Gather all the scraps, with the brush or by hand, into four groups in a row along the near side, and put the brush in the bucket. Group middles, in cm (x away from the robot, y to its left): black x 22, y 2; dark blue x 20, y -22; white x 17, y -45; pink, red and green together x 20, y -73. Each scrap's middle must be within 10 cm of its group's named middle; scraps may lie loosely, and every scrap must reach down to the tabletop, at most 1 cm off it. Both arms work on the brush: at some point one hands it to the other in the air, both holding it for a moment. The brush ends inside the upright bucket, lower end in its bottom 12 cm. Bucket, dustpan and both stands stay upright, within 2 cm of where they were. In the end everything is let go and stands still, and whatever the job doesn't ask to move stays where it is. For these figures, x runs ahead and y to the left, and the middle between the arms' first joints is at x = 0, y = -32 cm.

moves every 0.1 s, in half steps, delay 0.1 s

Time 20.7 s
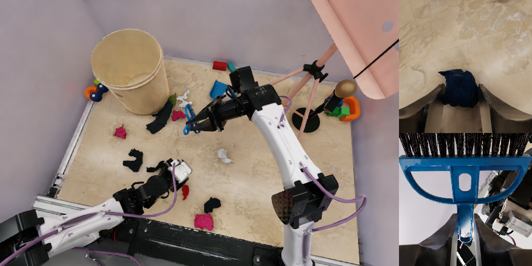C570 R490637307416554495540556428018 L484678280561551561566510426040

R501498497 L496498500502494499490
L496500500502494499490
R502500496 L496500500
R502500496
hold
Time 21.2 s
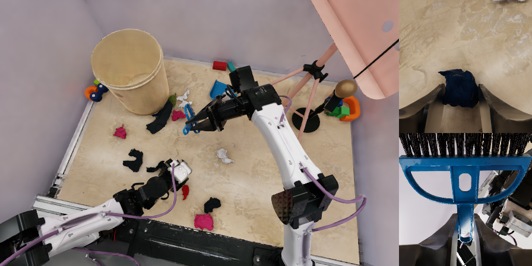C570 R490636307416553495540557428018 L484678280560550563568510427040

hold
hold
hold
hold
L499502498499502503518
L498502497499502503518
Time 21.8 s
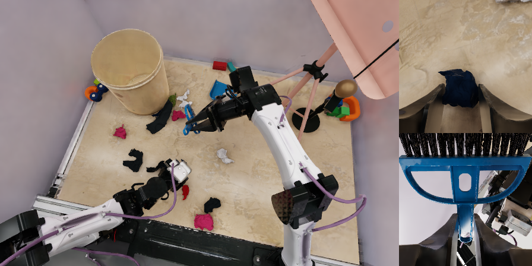C570 R490636307416554494541556428018 L484678281559549564569510428040

L491502494496502509517
L482500490492502514500
L492458498500508507500
L508412509511512498500
L528352518544538485500
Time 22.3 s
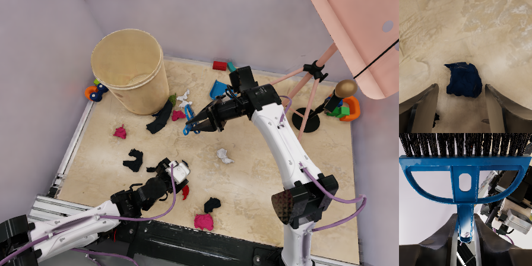C570 R490636307416554494541556428018 L482677279558552563568511427056

L534318521574562476500
L518324515588570475500
L508340505594572473500
L500370493587568477500
L500380488582564478500
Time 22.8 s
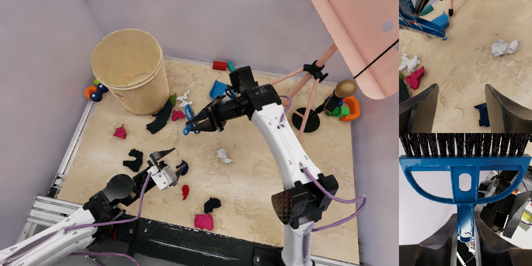C570 R490636307416554494541556428018 L482649285580515558552530420056

L495388491576556482500
L491394496571550485500
L483422510551532492500
L480440524537518496500
L491452515525512499500
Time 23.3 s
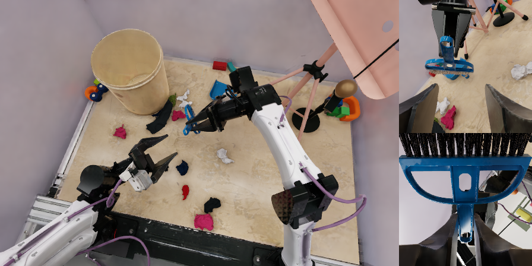C570 R490637307416554494541556428018 L477636290591490541540551424056

L500456507521510499500
L505462501516510500500
L504470502514506501500
L501474506512504500500
L500476507510502501500
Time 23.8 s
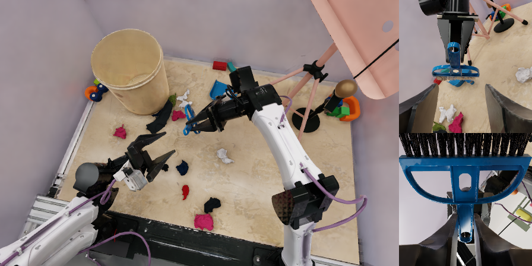C570 R490636307416554495541556428018 L476633290592487536537556426056

L500480507507500500500
L500490504
hold
L498504501
L498504501
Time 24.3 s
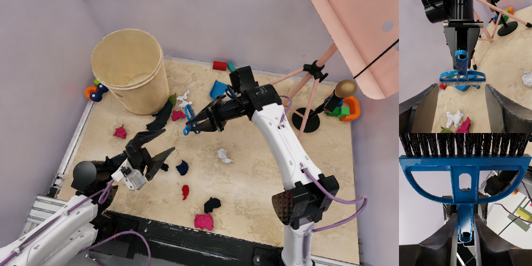C570 R490636307416554495541556428018 L477630291593485535537559428056

L498504501
L500504500
hold
hold
hold
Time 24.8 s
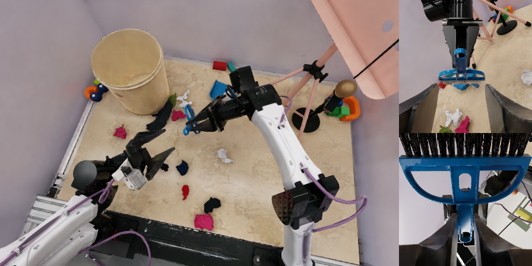C570 R490636307416554495541556428018 L476630291593486535536558427056

hold
hold
L516494518503496498500
L533488538507490496500
L555486548507490496500
L569480544507494496500
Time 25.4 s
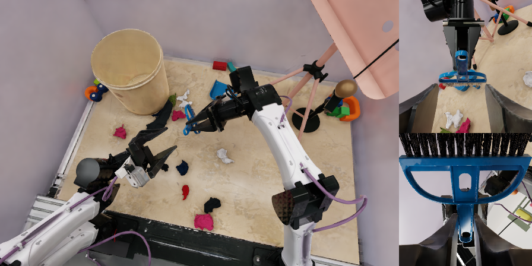C570 R490636307416554495541556428018 L479631294593486535536558427056

L555476532507496496500
L540472523509498495500
L518482515507496496500
L509490506505496497500
L505492504505496497500
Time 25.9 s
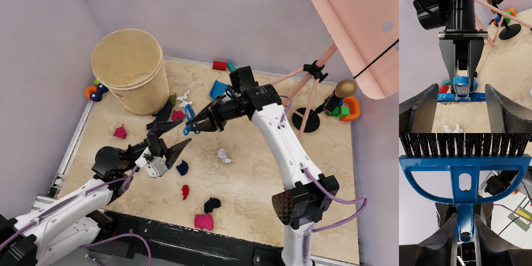C570 R490636307416554495541556428018 L489629298593486535536559427056

L502492503505496497500
L502492503
L502492503
L502494503
L501496502
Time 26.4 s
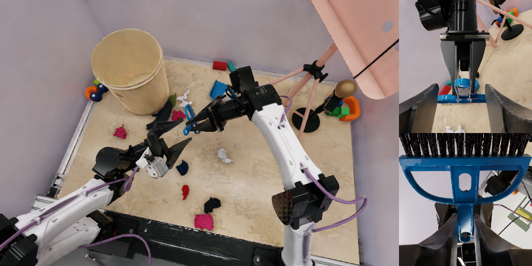C570 R490636307416554495541556428018 L489628298592485536537559429056

hold
hold
L500500500500500500460
L502502499498502501460
L502502499498502501460
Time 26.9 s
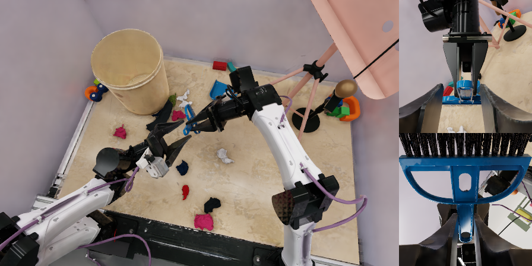C570 R490636307416554495540556428018 L489628298592484536538560429031

L498498504500498500482
L497496502500498500484
L497496502500498500484
L497496502500498500484
L497498502
L498498501
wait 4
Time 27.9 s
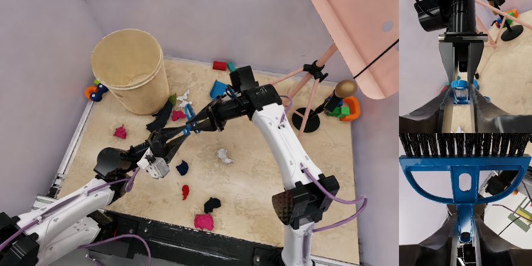C570 R490636307416554495540557428018 L490629298592485535537560429018

hold
hold
R500502500500500500540
R500502500500500500540
R500500500500500500539
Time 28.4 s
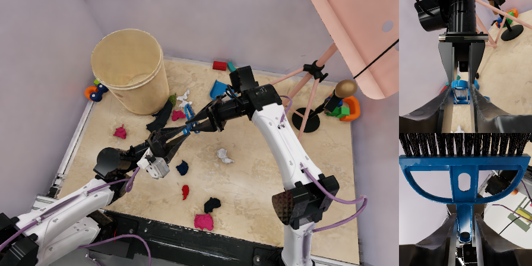C570 R490636307416554494541556428054 L489628298592485536538560429018

R499498503500502500506
R499498503 L502502496
R498498504 L502502496
R498496504 L504502495
R499492505 L503502493
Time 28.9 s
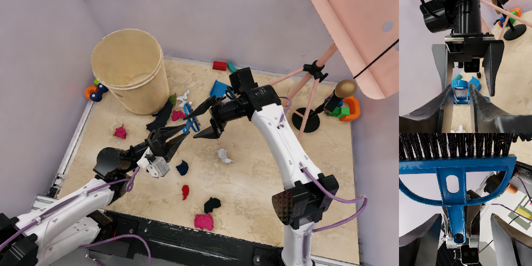C570 R490637306416554494541555427059 L489628299592484537538560430018

R516484495501498502500 L502502496
R535478484497494499500
R571468478502490499500
R602456475508486498500
R611496493538472486500 L491482508484504486490
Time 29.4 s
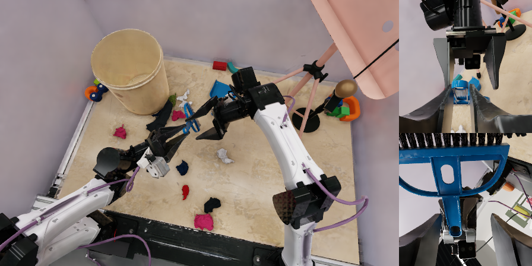C570 R494635304417555492544555429059 L489628299592485537538560429018

R603542503562458471500 L480462517469504472490
R567596499567446459500 L456422543456504454490
R542630488557440451500 L439390561448502442490
R526628493558440448500 L426368571450504434490
R518618503565440449500 L423366573451508431490
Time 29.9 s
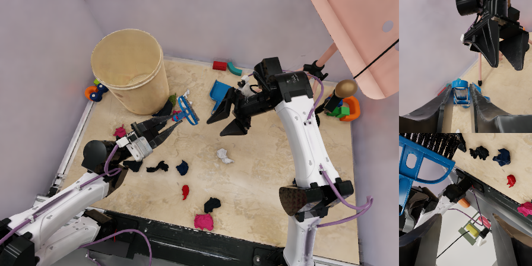C570 R510637305428570499565567464059 L482616306587474541549539422018

R516612511570440450500 L418386585457506437490
R517590520578440452500 L413404600462504446490
R518560529588440456500 L408436617459488457490
R517544536594440459500 L402460631453474465490
R524544535592440458500 L408488622453458484490
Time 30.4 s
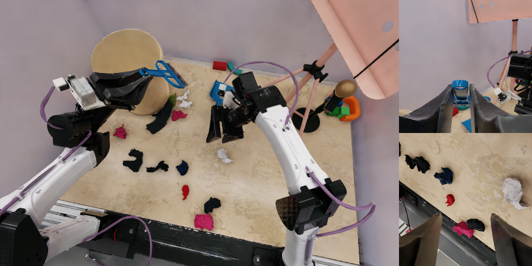C570 R511657302450587504586549514059 L465593326573455551560508421018

R528548534589440457500 L410512621452444499490
R540550523583442459500 L409532616452438510490
R547548509574444460500 L406538611455434518490
R553538491556458468500 L404546608456434527490
R551526483539470476500 L409560607453438531490
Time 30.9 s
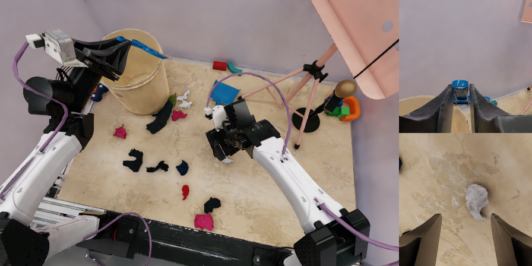C570 R518668296466590525580515558059 L452587345555468577580496441018

R532512499527482486500 L424610610441450534490
R516506514516490492500 L435662612428462532490
R504502526512494497500 L456706593416474531490
R502504522508496498500 L471722572413482530490
R503506517505498497500 L486720546413490530490
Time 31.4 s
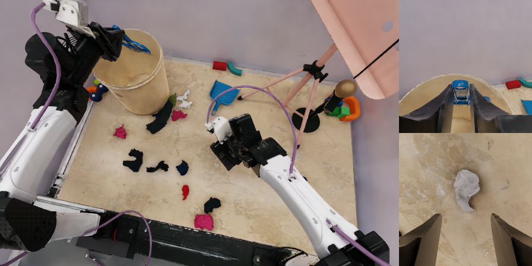C570 R523669293468589532575502567059 L443602364539502592592497461018

R504506514 L496708535417494532490
R503508512 L500698531421498532490
R502508511 L508692528423502531490
R501508506 L512664528434504526490
R500508504 L511638526446504523490
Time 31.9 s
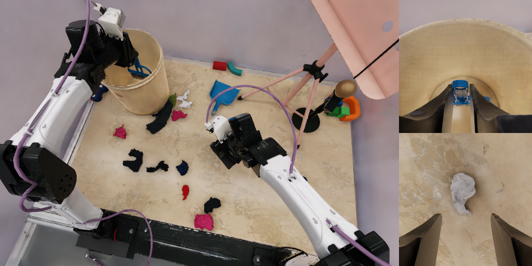C570 R523669294469589535574500567059 L443634376532548582594496466018

R499508503 L508596521464504517490
R498506501 L507562519477502512490
L505536509486502508490
R499496503 L503524501491500505490
R499494503 L503522493493500504490
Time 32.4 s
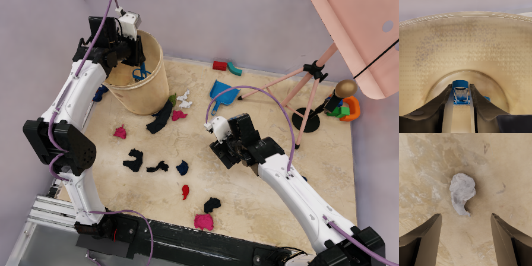C570 R523670294470589533574500568059 L444646382530562572593497464018

R499494503 L503522493493500504490
R498494501 L503520493493500504490
R498496501 L503520493493500504490
L504518495
L502514499
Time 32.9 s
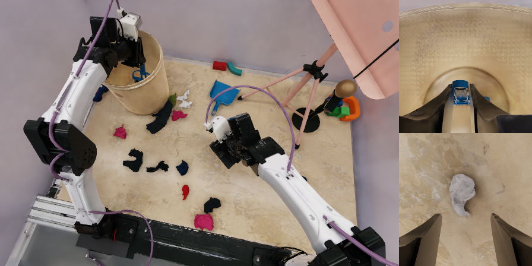C570 R523670294469589534574500568059 L444647381529564571593497464018

L500510500
hold
L499496503
L499494503
L499496503
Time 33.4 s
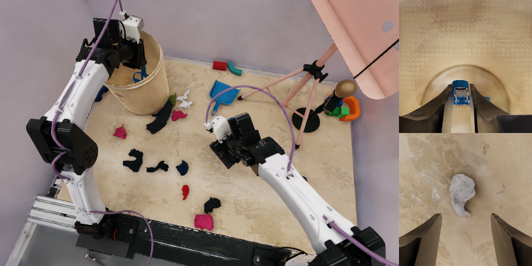C570 R523670294469589534574500568059 L444649381528566570593497464018

hold
hold
hold
R485518518507496503506 L500502500500500500526
R470538535513492506506 L500502500500500500526
R471564529508492505500 L500502500500500500524
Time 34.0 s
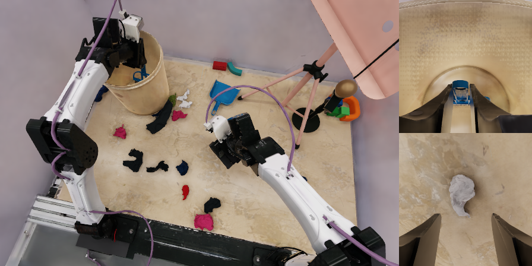C570 R523670296469588535574499568063 L444649381528565570593497464030

R480590513501492502500
R490586487493492500500 L496490482497500499500
R496574474489494497500 L491478463494502501500
R495548477492494498500 L484450428489502502500
R493534481496494500500 L477418397485502502500
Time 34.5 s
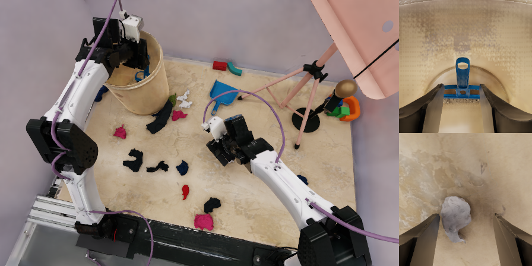C570 R521680299468588536573498568065 L444650380528568568593497464042

R495530480495494499500 L473374376489500502500
R497530476493494500500 L472346370
R497528476493494500500 L462354361497484499500
R498528478493494500500 L452378356494468501500
R496526479493496500500 L443412350496436500500
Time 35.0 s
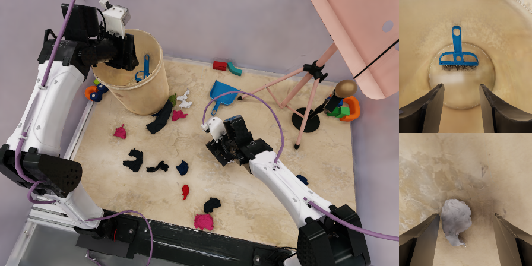C570 R521681299468587537573498569065 L441626362527567569594498465042

R496518486496496500500 L443432345499408498500
R498510492 L473470345507420493500
R499502498 L511488353520442490500
L520536383526486489500
L519562420531518490500
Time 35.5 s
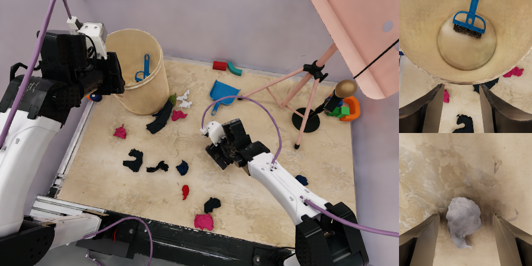C570 R520684296467588533571500570065 L440619329503566575600499497042

L504592453528532492500
L500608469526538496500
L493606474515530498500
L488600470507522500500
L495548484508514498500
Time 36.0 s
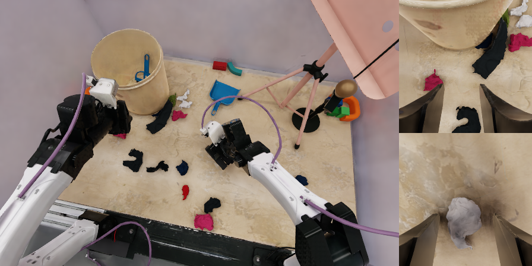C570 R520684296467588533571500570065 L437642317514563576599499483042

L500512496510508496500
L503488505511504495500
L503486505511504495500
L500492500508502498500
L499496498505502497500
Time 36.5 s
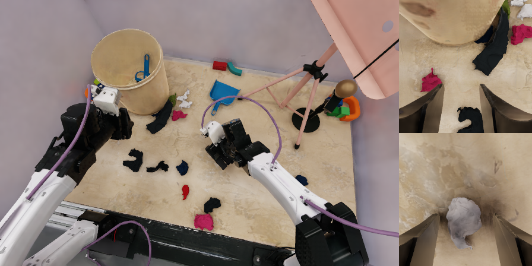C570 R520684296467588533571500570065 L437646316517562577598499479042

hold
L498502497
L501506497
L501504497
hold
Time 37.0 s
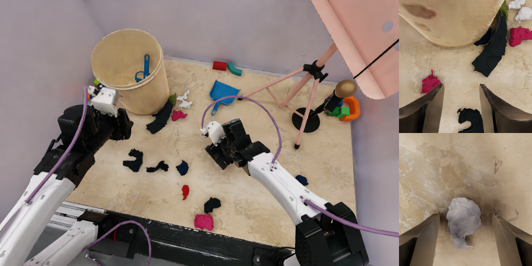C570 R520684296467588533571500570065 L437646316518560578598498479042

hold
hold
R500498500500502500460 L517514508499522514518
R500498500500502500460 L532530518497544530518
R500498500500502500460 L557556536495560541512
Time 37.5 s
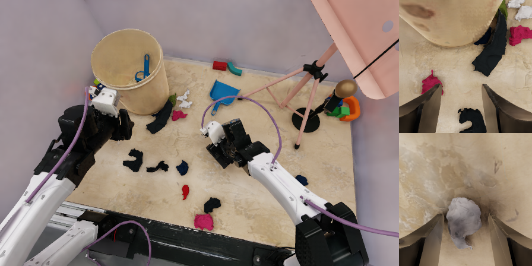C570 R520684296467588533571500570042 L437647316520560577597500475054

R501498502500500500470 L574574548491566547500
R501498502500500500470 L599572562495558538500
R501498502500500500470 L609558574502544529500
R507482484493500497490 L599536566506528517500
R514466466490500495490 L583520555506516510500
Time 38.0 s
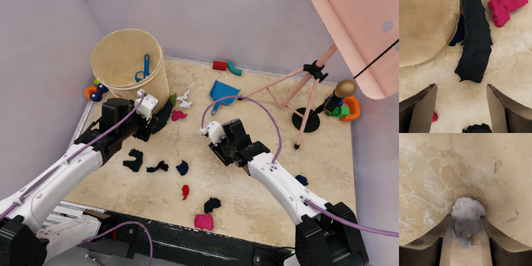C570 R520684296467588533571500570030 L454667322530574560579516441060

R523430446493500497490 L548496541508506505500
R530396430500502500490 L525484534508500502500
R539394410507502503490 L510482524507498500500
R549420385507502503490 L507486519505498501500
R553484376500502500490 L508488516
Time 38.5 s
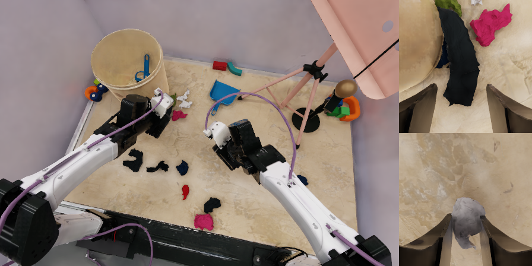C570 R523669289466587536571499571030 L459668325531574560576518438060

R548526384496502498490 L505488516
R538554409497502499490 L506492513
R527564432504502502490 L504496507
R518566454507502503490 L505502501
R514564466505502501490
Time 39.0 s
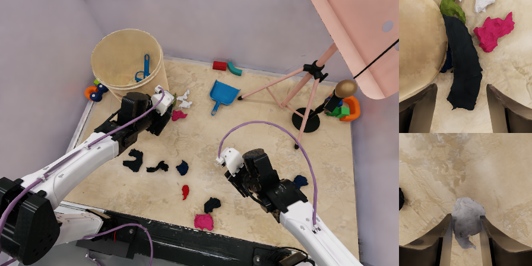C570 R532674269467588534571500570030 L459667327531572562577520439060

R507550477503502501490
R507538481501502502490
R504522488
R503516489
R502512492
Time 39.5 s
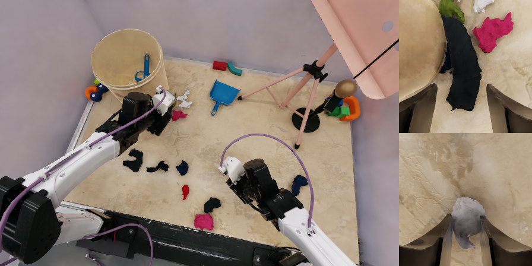C570 R534682265467588533571500570030 L460667327530573562577520439060

R501512490
R503512489
R504512488
R504510488
R501504495
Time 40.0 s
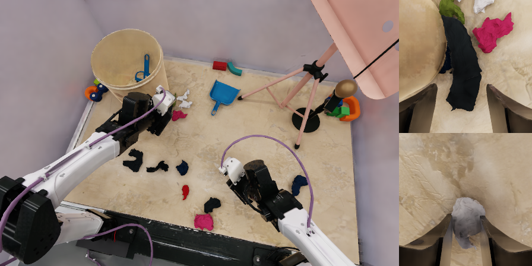C570 R534683264467588533572500570030 L460667327530573562577520439060

hold
R498496501
R498496501
hold
hold
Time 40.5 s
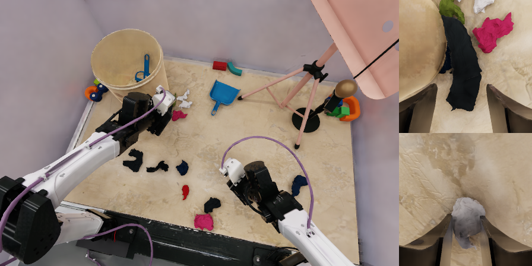C570 R534683264467588534572500569030 L460667327530573562577520439060

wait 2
R501500497499498498526 L508516521505496497500
R501498495499498498526 L518532541511492495500
R503486486492500495524 L513558541507492496500
R506476475489502493500 L509574530503494498500
R490440483491518494500 L498560513502496499500
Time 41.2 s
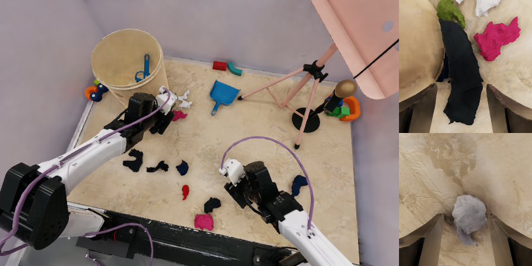C570 R534683263467589533572501570055 L461673331529573562577521440060

R472402503497532495500 L493548500499496498500
R425394520506554499500 L490532492
R396408521507572500500 L490524492
R372454506502574499500 L492520491
R365488501498574497500 L493522488
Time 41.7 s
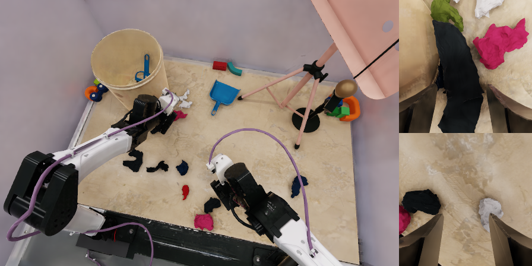C570 R518667263470587540582501558055 L462678333529572563578521441060

R367512501498564492500 L493522488
R370518502499554491500 L492522486
R396514507503538493500 L493520488
R423512512503524493500 L495514491
R469506514505518492500 L497504499
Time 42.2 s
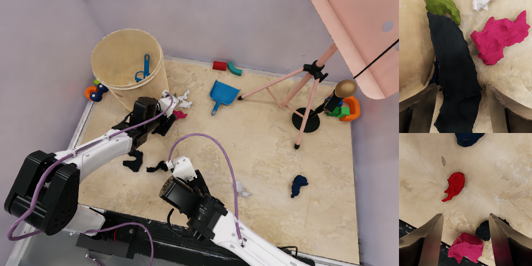C570 R489669259481589542593502537055 L461681331528573562578520441060

R494500518505512492500
R508498516505510492500
R509498515505508492500
R509498515505506492500
R509498515506506491500
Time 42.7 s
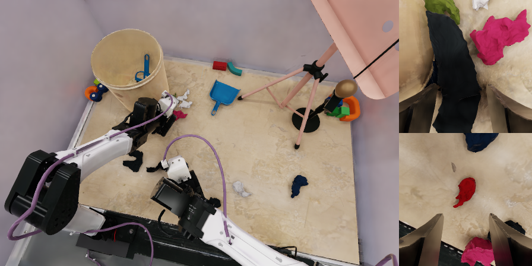C570 R486670259483589543595503533055 L461681331529573562578520441060

R507498515505504492500
R505500511503502493500
R503502505
R504502502
hold
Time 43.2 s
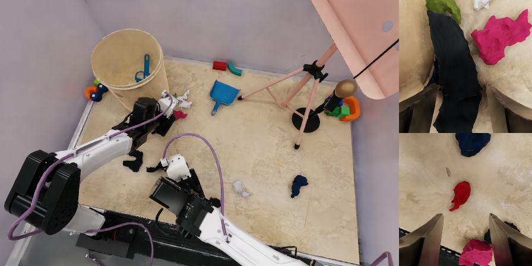C570 R487670261487588545595498531055 L461681331528573562578520441060

hold
hold
hold
R484522512501504506500 L500500500500500500460
R469546526505510511500 L500500500500500500460
R471568525504510510500 L500500500500500500460
